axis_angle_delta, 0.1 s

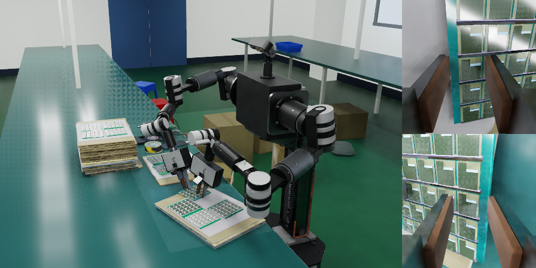R 450 132 46, -21 42 -88, 40 -79 -47, 23. L 411 213 44, 11 -23 -97, 43 -87 25, 24. Camera 938 1681 882, -32 -88 -34, -94 34 0

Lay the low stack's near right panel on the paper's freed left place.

right position: -0.1 0.2 1.1; rotation: 0.86 0.22 0.47 0.3; gripper: 2.2
left position: 0.1 -0.1 1.2; rotation: -0.81 -0.55 0.19 0.4; gripper: 2.3
